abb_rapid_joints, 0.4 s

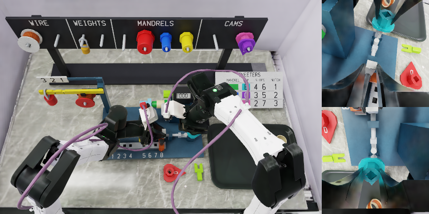R joints 24 104 88 -65 -19 -65, 316 -134 123, -2 36 -93, 100 2 -1, 30. L joints -31 109 47 43 46 4, 318 -31 95, 18 -96 -22, -96 -22 17, 22. Camera -24 5 951, 46 -3 -89, -2 -100 3
T_ROB_R: MoveAbsJ [24.5,104.2,87.5,-65.3,-19.4,-64.6], vmax, fine, tool0;
T_ROB_R: g_MoveTo 29.9;
T_ROB_L: MoveAbsJ [-31.4,108.5,47.5,42.5,46.0,3.5], vmax, fine, tool0;
T_ROB_L: g_MoveTo 22.4;

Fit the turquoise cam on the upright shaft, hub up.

T_ROB_R: MoveAbsJ [24.5,104.5,85.7,-62.2,-19.3,-64.6], vmax, fine, tool0;
T_ROB_R: g_MoveTo 0.0;
T_ROB_L: MoveAbsJ [-30.2,107.2,45.6,42.6,47.1,4.1], vmax, fine, tool0;
T_ROB_L: g_MoveTo 0.0;
